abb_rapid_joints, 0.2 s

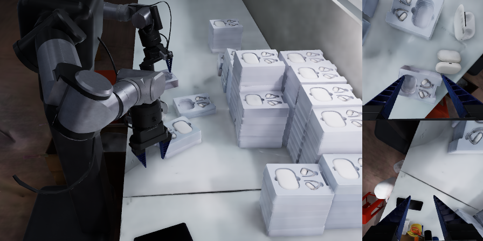R joints -45 -83 62 -138 -62 75 -139, 231 -269 152, 1 1 -100, 86 51 1, 63. L joints 11 54 1 -121 54 74 126, 267 339 95, 23 -17 -96, -83 -56 -10, 103. Camera 266 -1056 935, 5 78 -62, 100 -7 0
T_ROB_R: MoveAbsJ [-45.2,-82.9,61.6,-138.1,-61.7,75.0,-139.3], vmax, fine, tool0;
T_ROB_R: g_MoveTo 62.5;
T_ROB_L: MoveAbsJ [11.2,54.4,0.7,-120.8,53.5,73.9,125.9], vmax, fine, tool0;
T_ROB_L: g_MoveTo 103.3;

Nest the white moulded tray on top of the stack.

T_ROB_R: g_MoveTo 63.2;
T_ROB_L: MoveAbsJ [7.0,60.6,-7.9,-113.0,52.7,78.6,135.3], vmax, fine, tool0;
T_ROB_L: g_MoveTo 103.4;
